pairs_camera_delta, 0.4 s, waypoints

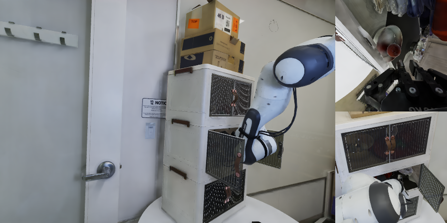R 385 253 971, 2 64 77, -5 -77 64, 20. Camera 628, 5 -100 -4

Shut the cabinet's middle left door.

position x=+15 y=-5 z=-29 rotation rx=+2.1 ry=-6.6 rz=-5.2 grip=-8
